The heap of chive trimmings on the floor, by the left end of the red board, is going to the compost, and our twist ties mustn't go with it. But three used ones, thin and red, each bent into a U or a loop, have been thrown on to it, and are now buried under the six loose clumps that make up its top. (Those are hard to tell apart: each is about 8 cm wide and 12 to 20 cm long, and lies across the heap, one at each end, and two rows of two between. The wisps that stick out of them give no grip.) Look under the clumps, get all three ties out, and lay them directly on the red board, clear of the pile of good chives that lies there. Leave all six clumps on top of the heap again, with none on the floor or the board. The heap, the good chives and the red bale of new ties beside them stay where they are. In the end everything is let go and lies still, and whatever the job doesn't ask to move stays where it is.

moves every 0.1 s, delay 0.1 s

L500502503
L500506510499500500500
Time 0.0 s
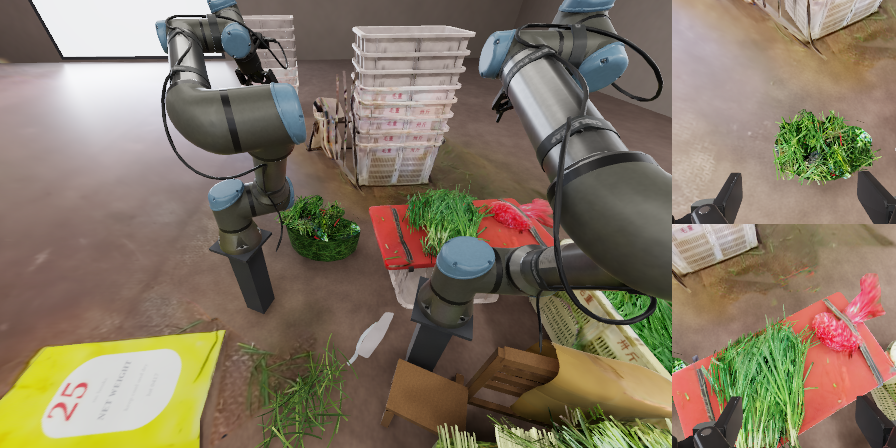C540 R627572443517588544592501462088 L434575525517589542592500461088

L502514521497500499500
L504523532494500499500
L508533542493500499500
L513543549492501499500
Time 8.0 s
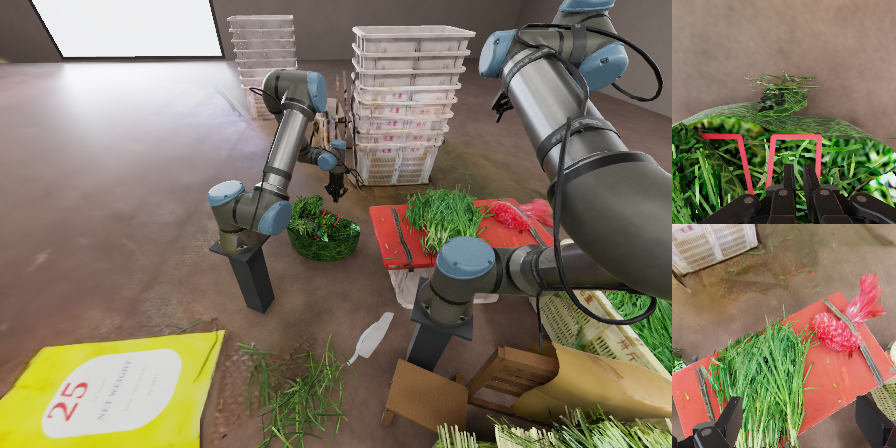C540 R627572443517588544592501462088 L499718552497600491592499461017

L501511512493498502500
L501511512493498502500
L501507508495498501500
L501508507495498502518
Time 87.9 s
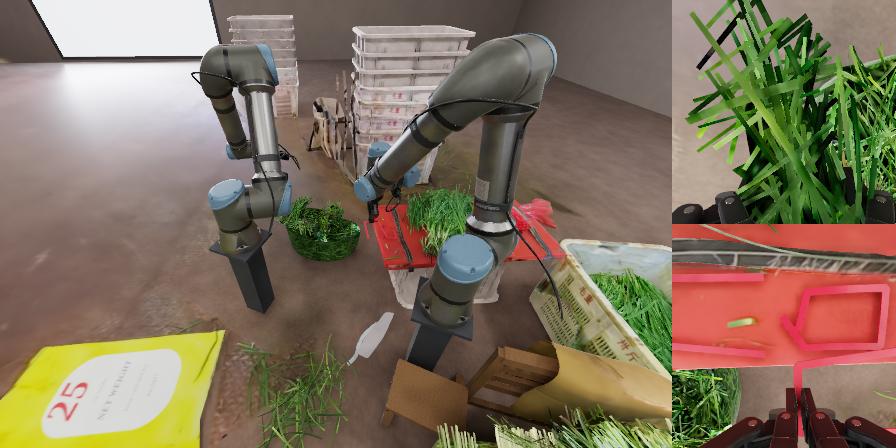C540 R538680462500600500506500400007 L421701559501600499592499460067

R538510451
R531508460
R523506471
R514503482
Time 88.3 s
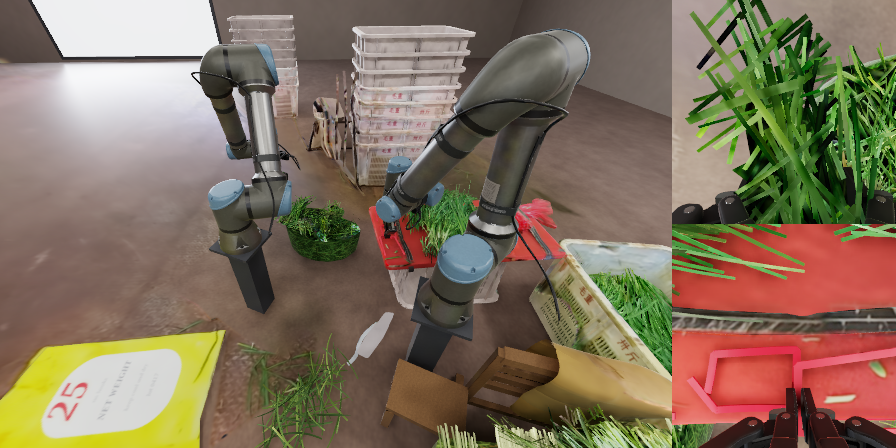C540 R551683445500600500506500400007 L421701559501600499592499460067

R506502493
R502500498
hold
hold
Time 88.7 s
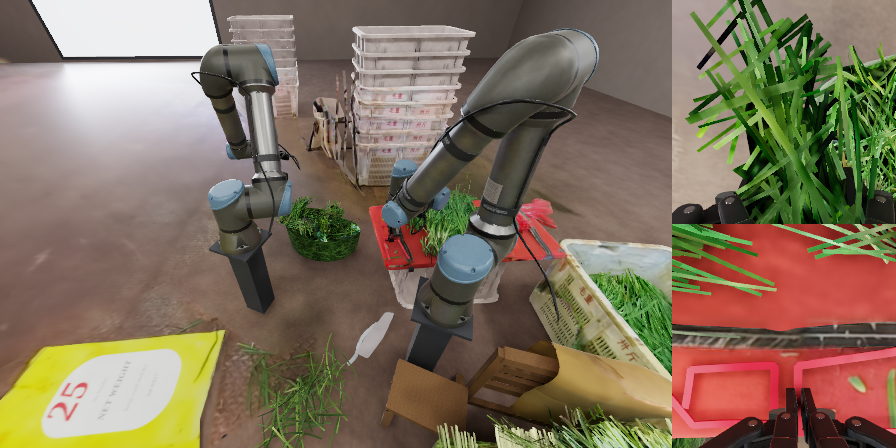C540 R553684442500600500506500400007 L421701559501600499592499460067

hold
R501500499500500501514
R501500499500500501513
R500488500500500501513
R500476500500500500505
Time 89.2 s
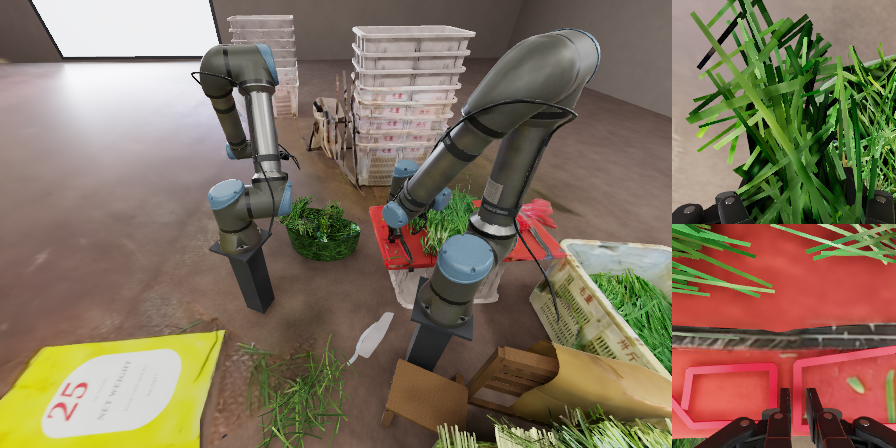C540 R554684441500600500506500400018 L421701559501600499592499460067

R500458501501500500519
R500450501501500500519
R499443501501500500540
R499444501500500500539
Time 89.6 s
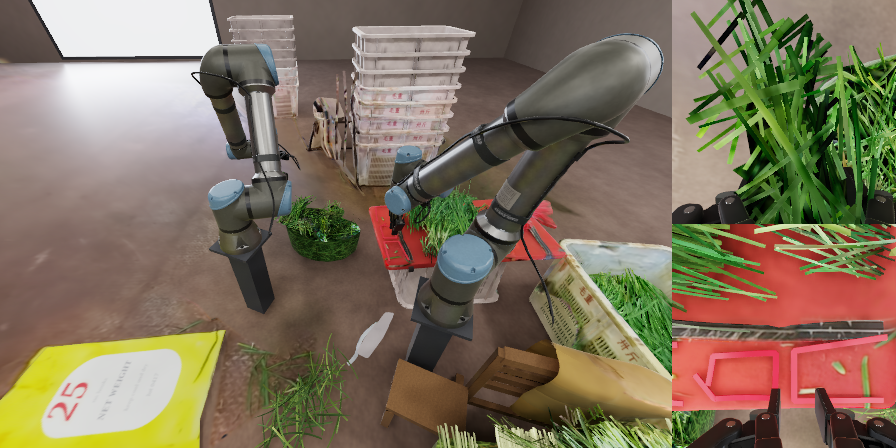C540 R554669441500600500506500400035 L421701559501600499592499460067

R499452500500500501540
R500460501500500501540
R500478500500500501527
R500490501500500500515
